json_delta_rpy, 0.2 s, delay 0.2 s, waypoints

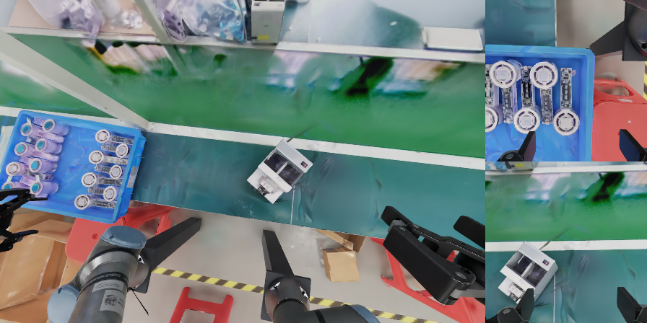R 379 -352 418, 47 1 -88, 1 -100 0, 87. L 211 460 216, 0 0 -100, -100 -1 0, 88. Camera 387 -126 654, 13 8 -99, 15 -99 -7

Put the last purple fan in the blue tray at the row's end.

{"done": true}
